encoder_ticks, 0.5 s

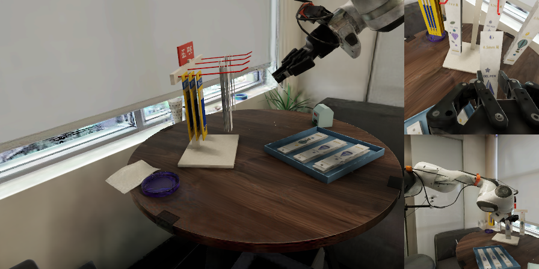R joints 1 5 -17 -109 62 129 83, 695 -64 216, 61 52 -60, 69 -72 8, 32. Camera 302 626 386, 67 -63 -39, -71 -70 -9
2059,2101,1849,810,2749,3521,2996,32

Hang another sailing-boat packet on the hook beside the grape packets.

2066,2083,1876,751,2980,3597,2897,0
